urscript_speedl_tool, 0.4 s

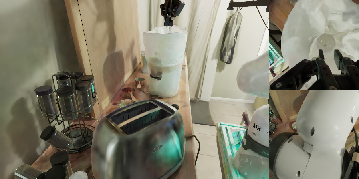R 156 65 842, -16 97 -19, -54 8 84, 25. Camera 426, -1 43 90, 100 2 0

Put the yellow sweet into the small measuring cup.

speedl(in_tool([0.063, -0.104, -0.018, -0.06, -0.06, 0.12]), a=5)
rq_move(184)
